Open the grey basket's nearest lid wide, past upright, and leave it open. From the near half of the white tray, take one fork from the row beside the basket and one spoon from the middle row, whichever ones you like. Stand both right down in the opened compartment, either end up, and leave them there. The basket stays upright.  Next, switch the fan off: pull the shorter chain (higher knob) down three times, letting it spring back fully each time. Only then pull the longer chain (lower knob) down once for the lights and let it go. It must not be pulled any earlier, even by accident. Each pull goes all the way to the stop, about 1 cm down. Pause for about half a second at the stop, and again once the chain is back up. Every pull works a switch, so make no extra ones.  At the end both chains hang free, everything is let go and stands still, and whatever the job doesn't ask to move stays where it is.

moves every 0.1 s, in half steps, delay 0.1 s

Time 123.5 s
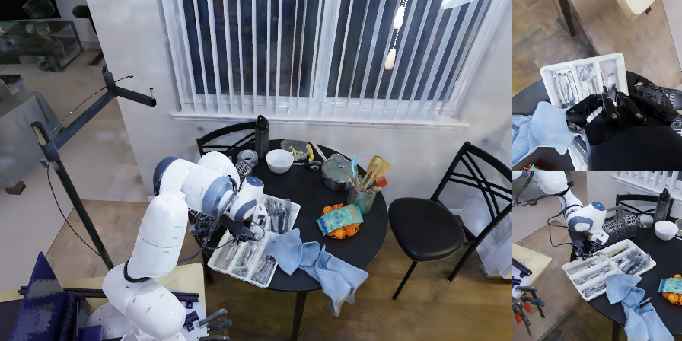C543 R477811474475596490419485557016e458660409

R438422534483540540490
R439424537483540540490
R439426540483540540490
R441430544481540540490
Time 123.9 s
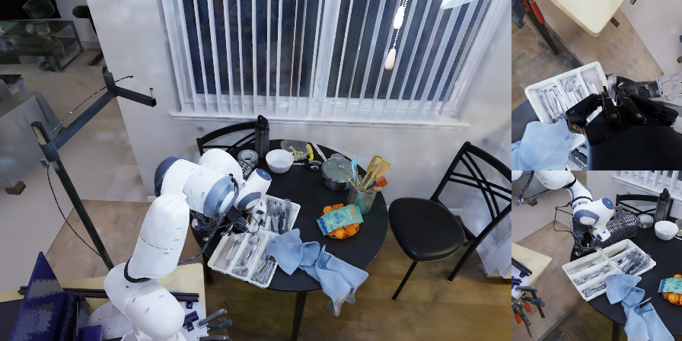C543 R468801479455589490435475572016e459659408

R444434546481540540490
R445440549481540540490
R448444551481540543490
R448446551481540543490
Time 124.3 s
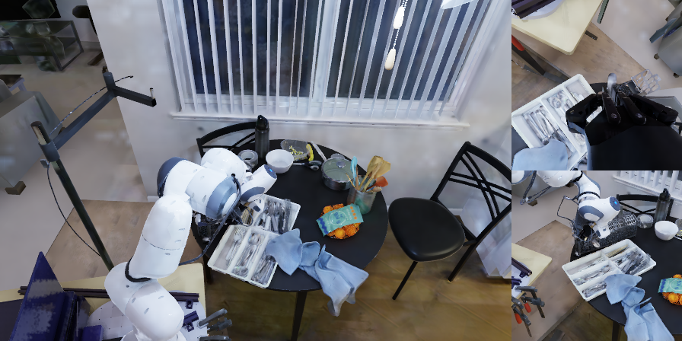C543 R459793486438578494455471584016e461661408

R451446554481538543490
R453446555479538542490
R452446556479538542490
R453446557478538544490
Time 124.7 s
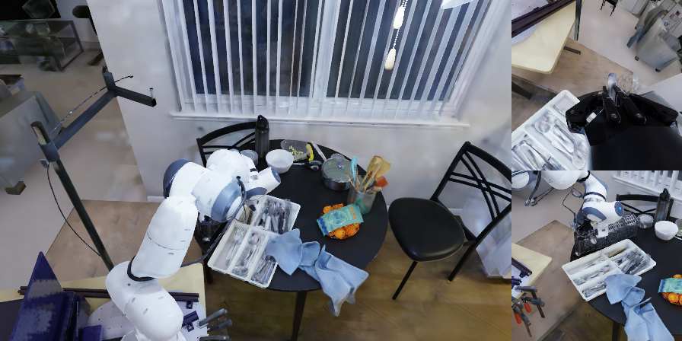C543 R452786494424565502477470593016e464664410

R454448556480538545490
R460452555480538545490
R461454553480538545490
R464456553480536545490
